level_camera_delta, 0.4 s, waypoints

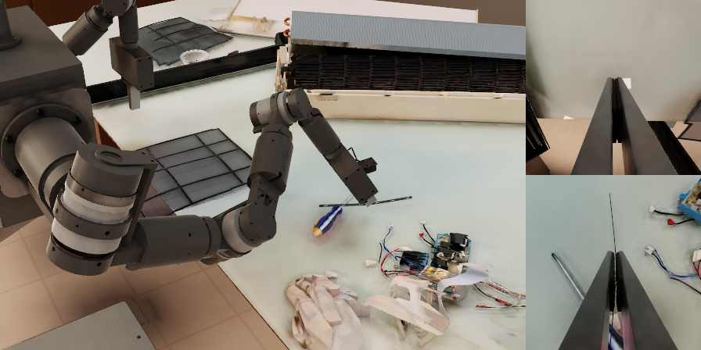R 222 843 1136, 52 84 17, 32 0 -95, 1. L -334 848 1555, -4 100 -2, 58 0 -82, 0. Camera 898, 0 57 82, 100 0 0

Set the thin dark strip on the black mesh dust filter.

R500505500500500500499 L500500500500500500500
